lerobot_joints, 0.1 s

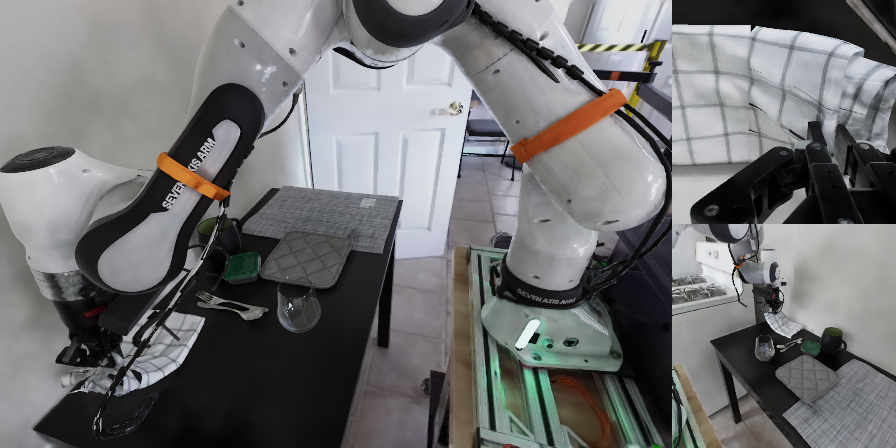R joints 5 41 23 -95 -24 142 27, 657 310 99, 15 8 -98, -21 98 5, 9. Camera 188 503 553, 28 -79 -54, -95 -30 -5
{"j1.pos": 4.5, "j2.pos": 41.1, "j3.pos": 23.5, "j4.pos": -95.4, "j5.pos": -23.9, "j6.pos": 142.3, "j7.pos": 27.0, "grip.pos": 11}

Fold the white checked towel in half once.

{"j1.pos": 4.8, "j2.pos": 41.8, "j3.pos": 23.4, "j4.pos": -94.5, "j5.pos": -23.9, "j6.pos": 142.1, "j7.pos": 27.1, "grip.pos": 0}
